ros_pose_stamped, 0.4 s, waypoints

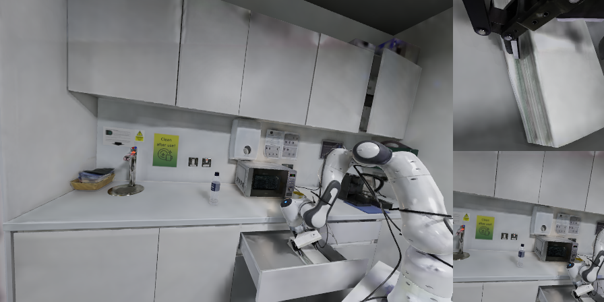R 373 39 -149, -24 -47 -85, -44 -73 53, 87. Camera -28 909 466, 86 -50 -10, -49 -86 11
pose: {position: {x: 0.3734, y: 0.0385, z: -0.1492}, orientation: {x: 0.927, y: -0.255, z: -0.056, w: 0.269}}
gripper: {position: 0.0873}

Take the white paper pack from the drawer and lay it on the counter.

pose: {position: {x: 0.3405, y: -0.0103, z: -0.1441}, orientation: {x: 0.934, y: -0.226, z: -0.065, w: 0.269}}
gripper: {position: 0.0876}
